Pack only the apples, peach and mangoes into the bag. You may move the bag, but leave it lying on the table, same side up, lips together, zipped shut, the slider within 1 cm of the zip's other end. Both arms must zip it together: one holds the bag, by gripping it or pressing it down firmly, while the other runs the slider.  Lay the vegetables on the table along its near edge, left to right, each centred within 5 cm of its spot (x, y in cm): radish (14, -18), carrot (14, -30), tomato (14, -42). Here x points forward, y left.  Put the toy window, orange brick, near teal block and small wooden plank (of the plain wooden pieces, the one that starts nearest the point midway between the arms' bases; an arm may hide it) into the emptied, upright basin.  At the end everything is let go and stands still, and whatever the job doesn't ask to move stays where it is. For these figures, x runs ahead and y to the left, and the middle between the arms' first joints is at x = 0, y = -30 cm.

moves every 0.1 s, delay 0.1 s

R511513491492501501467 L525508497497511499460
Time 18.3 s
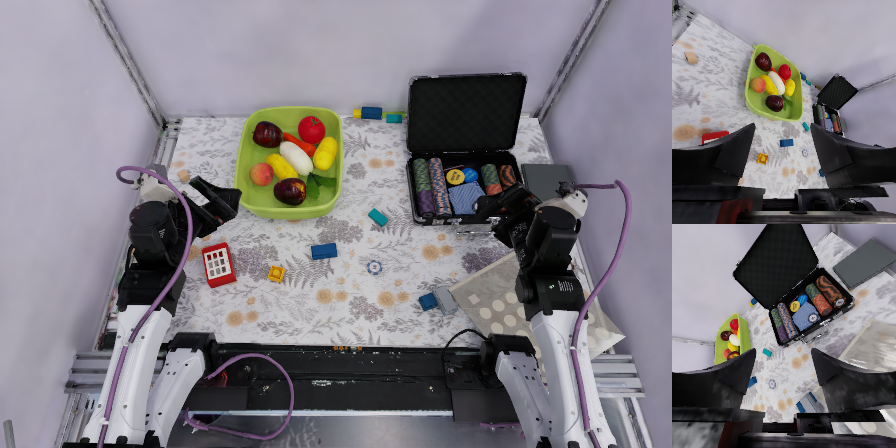C559 R580680366510533594579555472091 L438672369516524596580440502091

R522525482483503501467 L551515494495523499460
R531536473475504501476 L573522492492533499460
R533539469472503501500 L583525490491538498473
R529534468472500501500 L583524491492538498477
R528531468473499501500 L583519490494538496489
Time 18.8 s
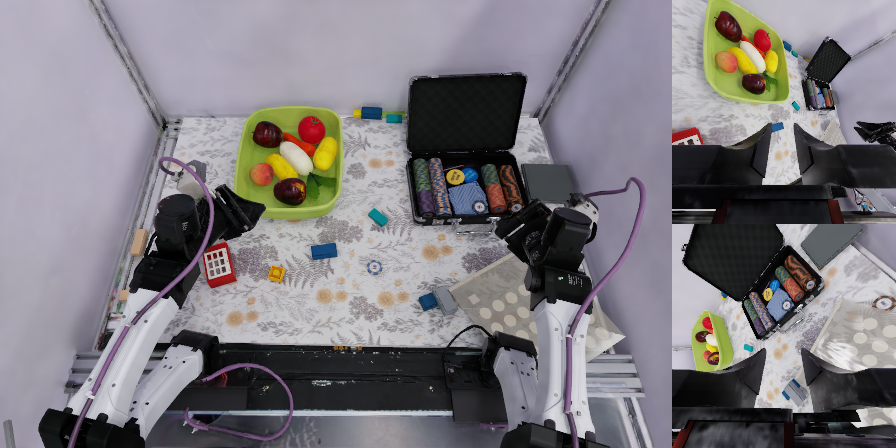C559 R591692359516556582574548453058 L457680367543534584578438486032

R528530469474498501500 L584513489496538495500
R529530469474498501500 L584507489498537494500
R530529469474498500500 L585502491498535494500
R532528469474498500500 L587494493500534492500
R533528469474499499500 L588490494501532492500
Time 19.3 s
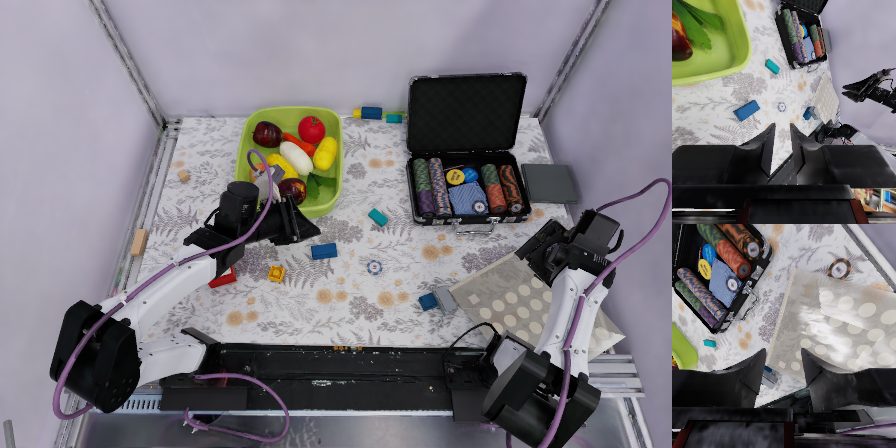C559 R603709348515582555570530435058 L487696364573547550566433467026

R537527469474500498500 L587492493500531492500
R540527468473501497500 L586496492498529493500
R542527467472501497500 L585499491497529493500
R533515476480501496500 L584503491496527494500
R523503485488500495500 L582506490494527495500
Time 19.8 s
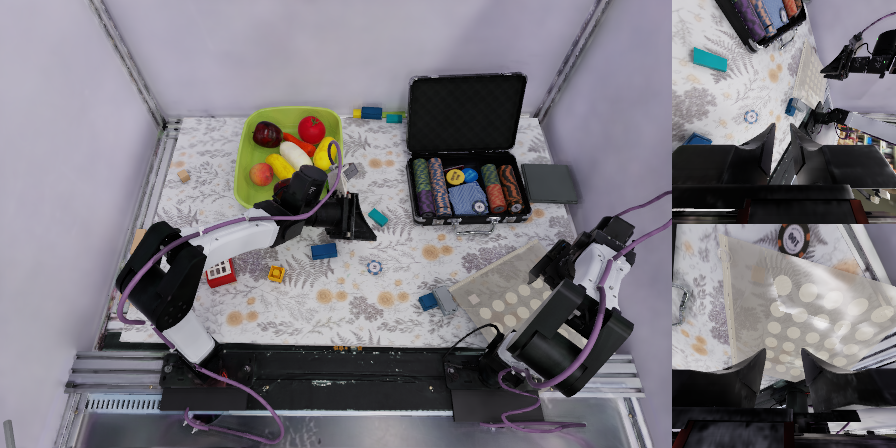C559 R614724337512597523568509427058 L519702363586548517550426454026

R515492494496499494500 L580510489494526496500
R512489498499499494500 L578514488492525497500
R511489499500500495500 L573522487491523499500
R510489500500500495500 L570528486490521501500
R509490500500500496500 L556529483492516501500
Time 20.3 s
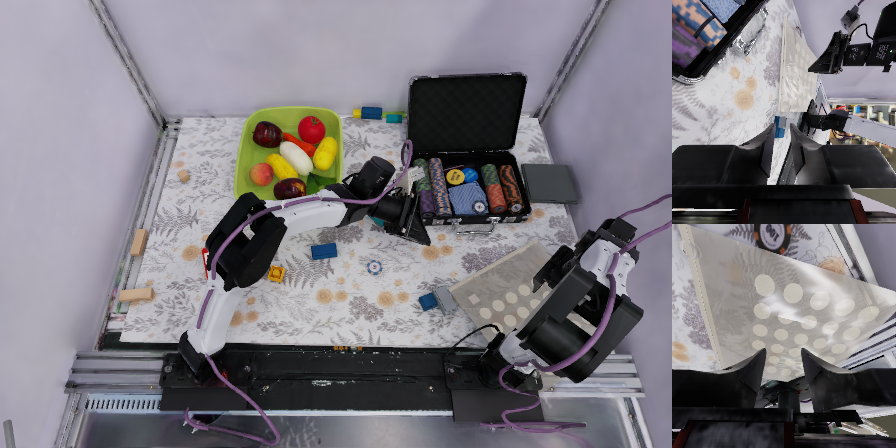C559 R616725335514598517569503428058 L551712364588546489535421450026

R505493499 L544527481494512501500
R501497498 L533525478496508500500
R498500497 L534520481498505499500
R498501498 L525509487499503498500
L517500492500502497500
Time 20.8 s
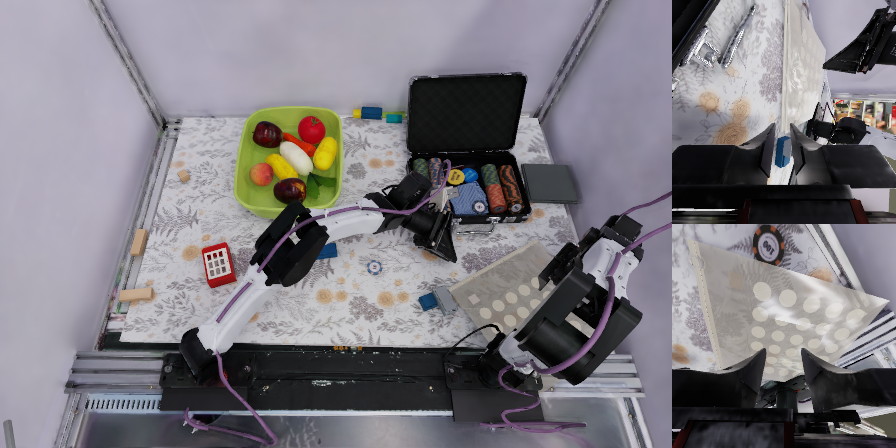C559 R619723335517597517569501428058 L567726359585547477532419452026

L509493497500501497500
L508488503501500496500
L507488503502500496500
L507488503502501496500
L506489502502501496500
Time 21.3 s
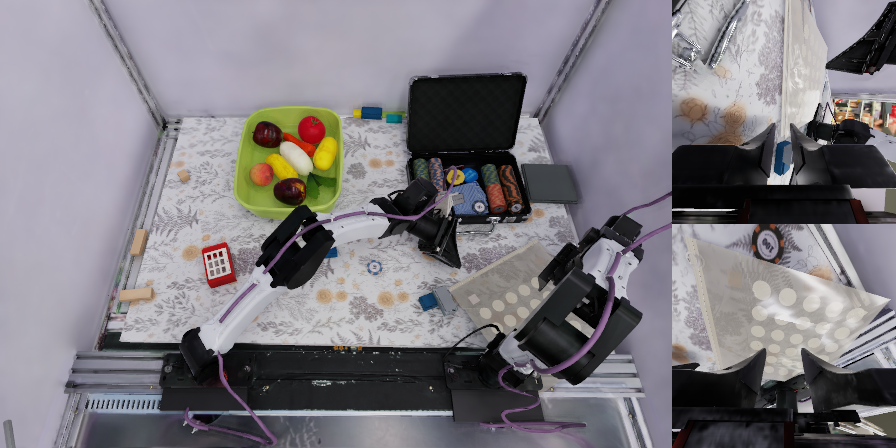C559 R618723335517597517569501428058 L569728357585547475532418453026

L504493501
L501498499
L500502498
L499502498
L499502498
L499502498
L499502498
L499502498
L499502499
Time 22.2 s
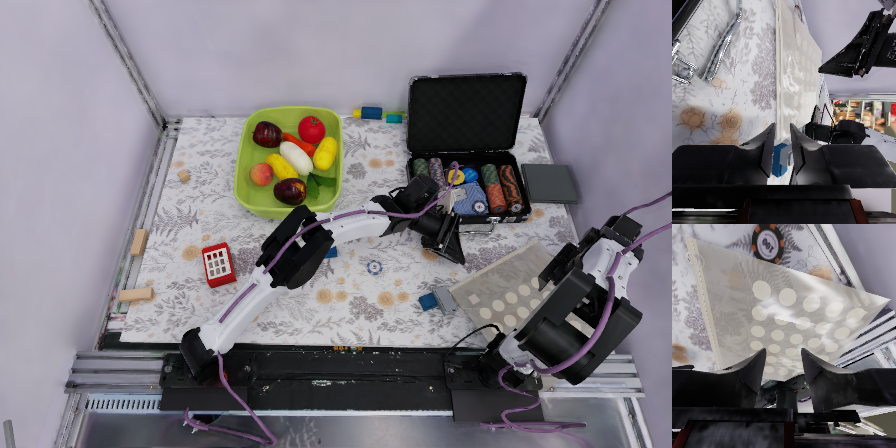C559 R618723335517597517569501428058 L571725358586545476529418451026

hold
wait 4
R501515499
R503527497
R503532496
R500535495 L503506494
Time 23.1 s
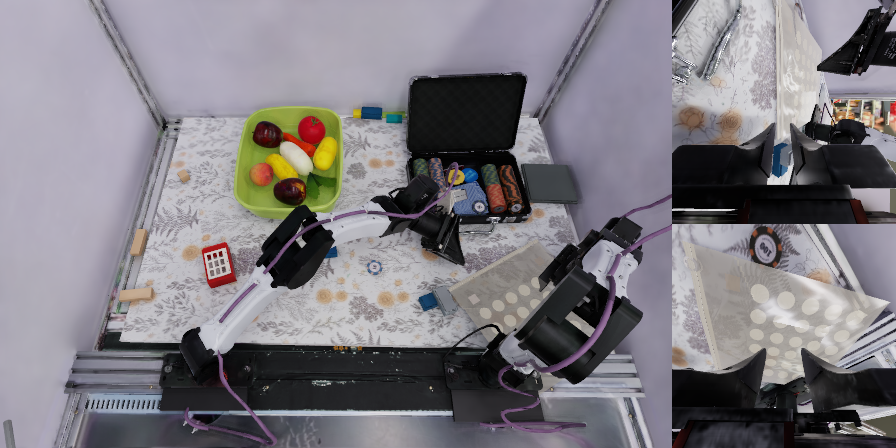C559 R619726334517597517569500427058 L570725358586545475529418451026

R501530499 L505511490500499501500
R502523502 L505512489
R501516501 L505516487
R500510501 L504518487
R499507500 L503517492500497502500
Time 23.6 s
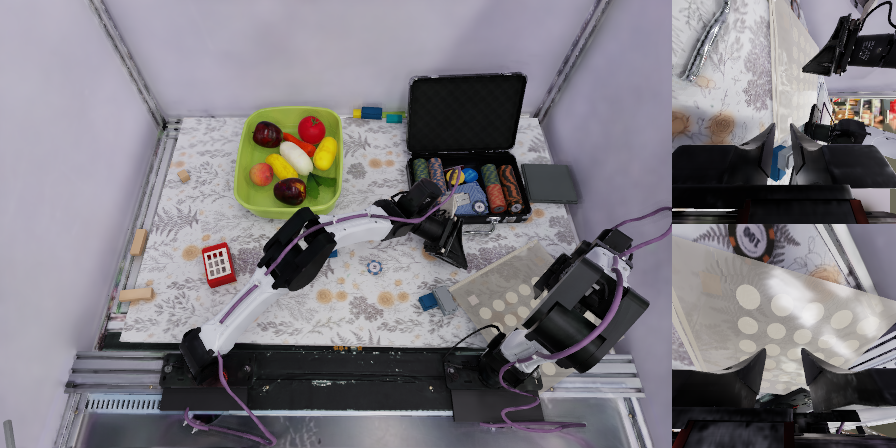C559 R620733334517597516569500427058 L572726355586544474527417451026

R497507498 L503515494501497502500
R495508497 L504512495501497502500
R495508497 L504511494501497501500
R495507497 L504511492501497502500
R495505497 L504511491501497502500
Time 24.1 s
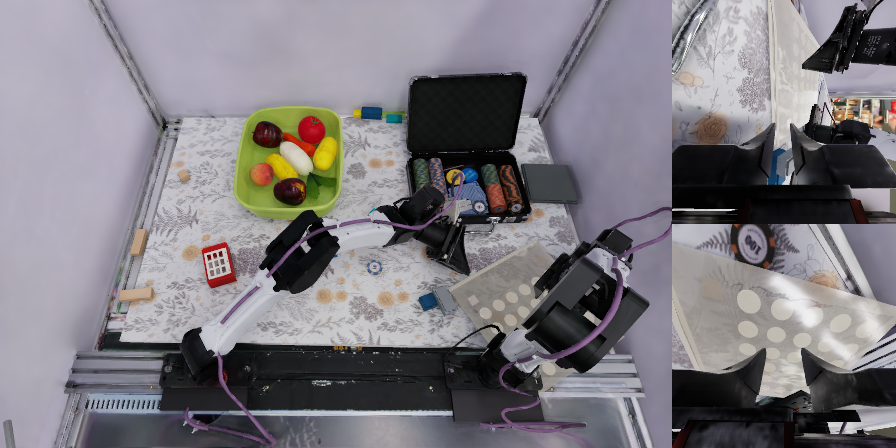C559 R621734334519597518569500427058 L574728352586544474527417451026

R495505497 L503510493501497502500
R495505497 L502508496501497502500
R495505497 L501508499501497502500
R495505497 L500507501501497502500
R495505497 L500507501502497501500
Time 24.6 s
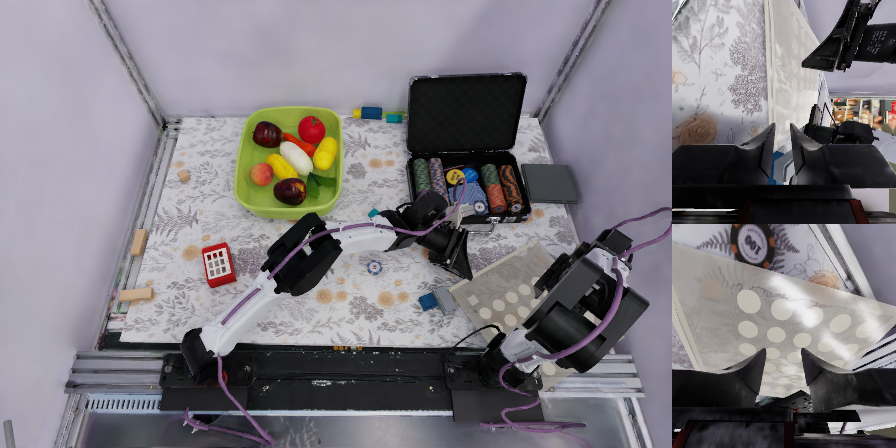C559 R621734334519597518569500427058 L575729350586544474528417452026

R495505497 L500507501502498501500
R495505497 L500506500
R495505497 L500502499
R495505497
R495505497
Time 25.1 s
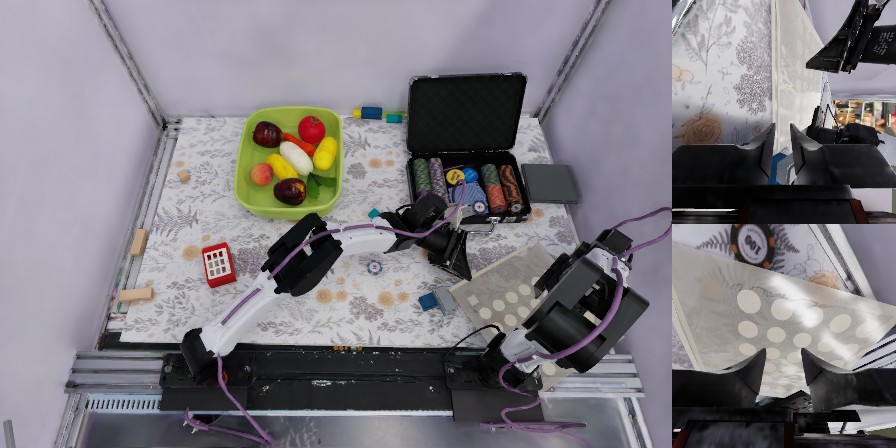C559 R621734334519597518569500427058 L575731350586545476530418451026

R495505497
R495505497 L501496501
R495505497 L501496501
R495505497 L501497501
R495505497 L501497501
R495505497 L501497501
R495505497 L501497501
R495505497 L501497501
R495505497 L501497501
R495505497 L501497501
R495505497 L501497501
R495505497 L501497501
R495505497 L501497501
R495505497 L501497501
R495505497 L500498500
R495505497
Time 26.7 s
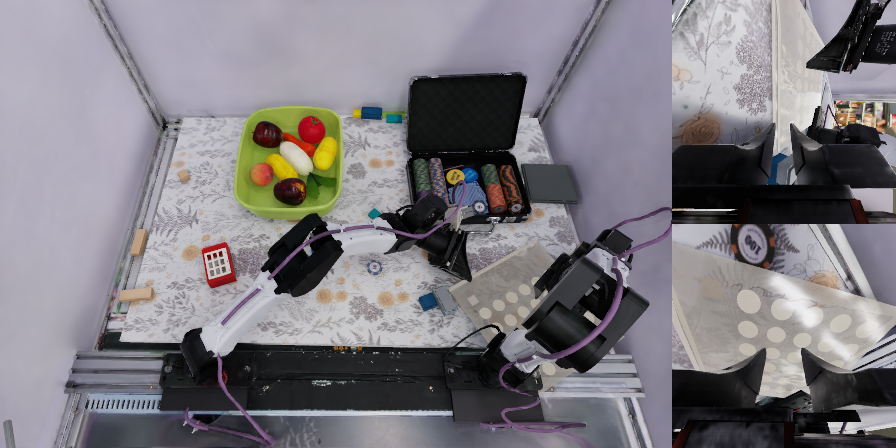C559 R621734334519597518569500428058 L575731350586545476530418451026

R495505497
R495505497
R495505497 L500499498
R495505497 L501497497
R495505497 L501494495
R495505497 L502491493
R495505497 L504486489
R495505497 L506481485
R495505497 L509479481
R495505497 L511477480
R495505497 L511475483
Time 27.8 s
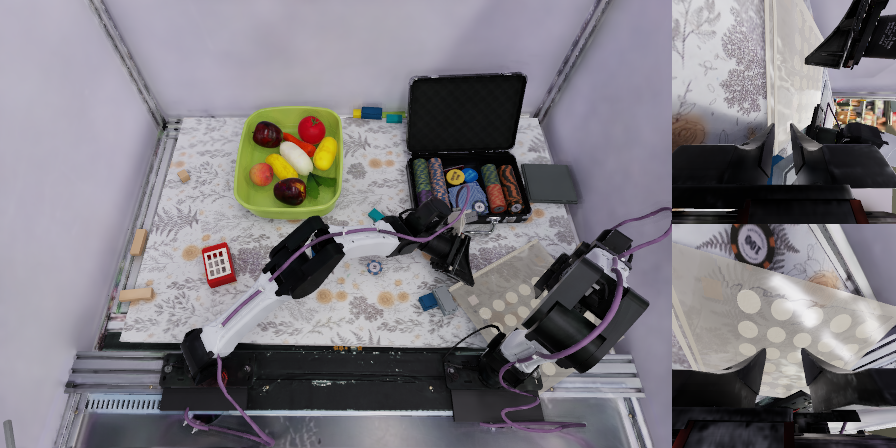C559 R621734334519597518569500428058 L576731346585546474530418451026

R495505497 L511465486500497499500
R495505497 L511457488500497499500
R495505497 L509457493501496498500
R495505497 L508459496501497497500
R495505497 L505466498501497497500
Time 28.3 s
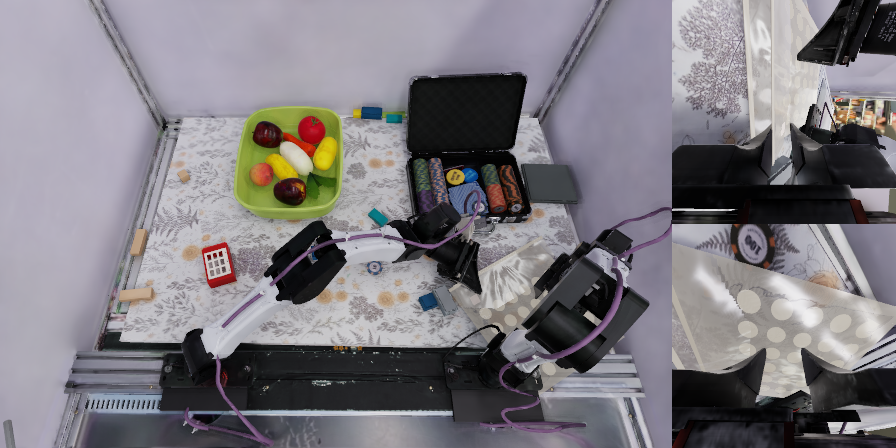C559 R621734334519597518569500428058 L579728341584547474531418451026

R495505497 L503474500500497498500
R495505497 L502479501500497499500
R495505497 L502479501500497499500
R495505497 L502480501
R495505497 L503482500
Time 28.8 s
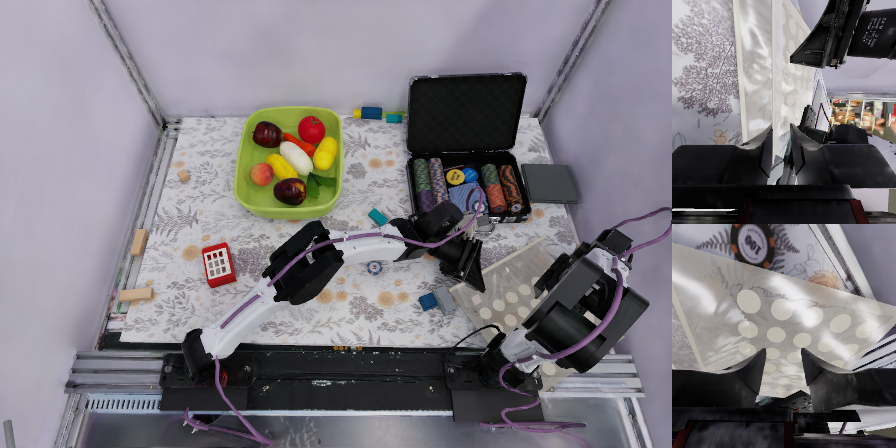C559 R621734334519597518569500428058 L579724341585547475531418452026

R495505497 L502489499
R495505497 L501498499
R495505497 L500504498
R495505497 L500506499
R495505497 L500506500
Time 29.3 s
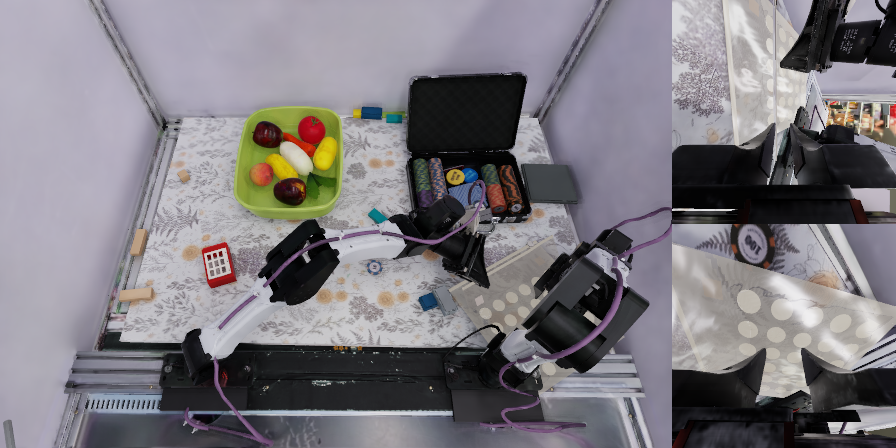C559 R621734334519597518569500428058 L580719341586545477530418451026

R495505497 L500506500
R495505497 L500506500
R495505497 L500505500
R495505497 L500506500
R495505497 L500506499
R495505497 L500506499
R495505497 L499506499
R495505497 L500506499
R495505497 L500506499
R495505497 L499506500
R495505497 L500506500
R495505497 L500506500
R498485502494502502500 L500505500
R501466507489505501500 L499505500
R504450520483509501500 L499502500
R510439532481512498500
R507448533480514498500
R502461526479515499500
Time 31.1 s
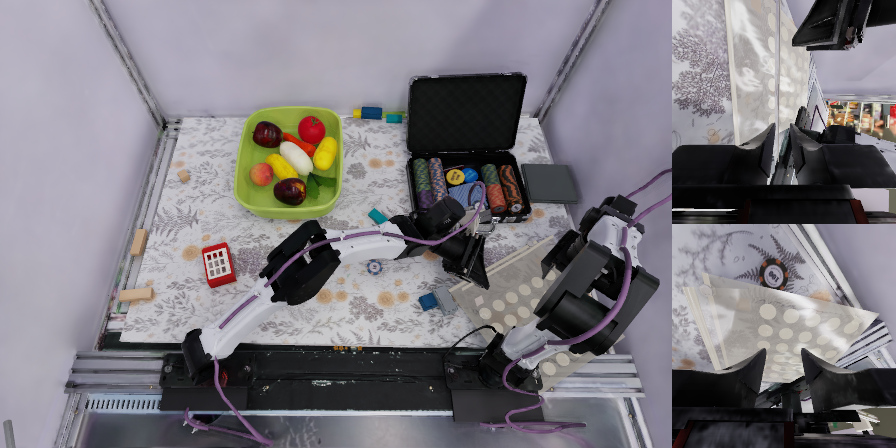C559 R623722345519598508567493426058 L580720341586546477531418452026

R498469520478515499500
R495476522478515499500
R494480527479515497500
R491484526481514496500
R488492524481513496500
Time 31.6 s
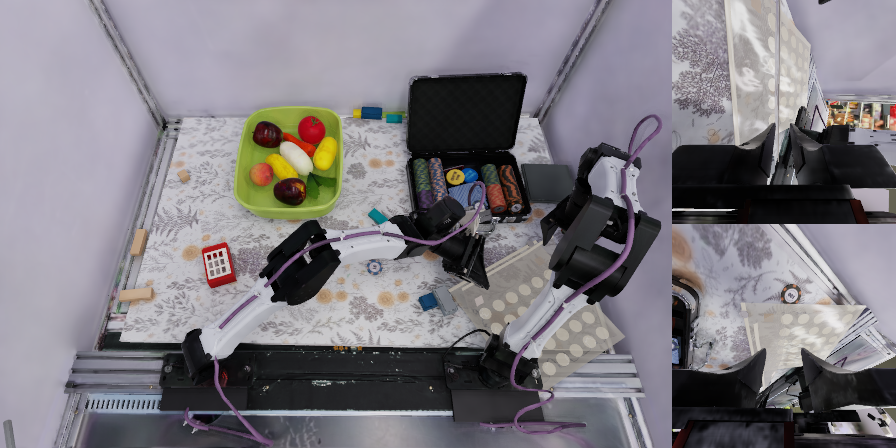C559 R624715361518597486558478421058 L580720341586546477531418452026

R486497523481513495500
R487499521482512495500
R492505506482509494500
R498507490484507493500
R503505479485505493500
